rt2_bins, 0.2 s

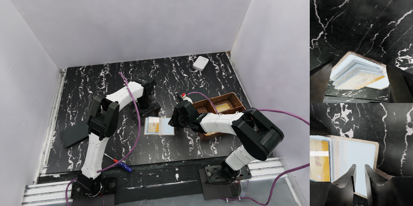R 277 -87 24, 58 36 -73, -2 -89 -46, 15. L 321 31 17, -2 -3 -100, 47 -88 1, 88. Camera -143 26 891, 54 -4 -84, -10 -99 -2

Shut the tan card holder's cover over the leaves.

0 128 128 128 128 128 128 211 128 128 128 128 128 128 9
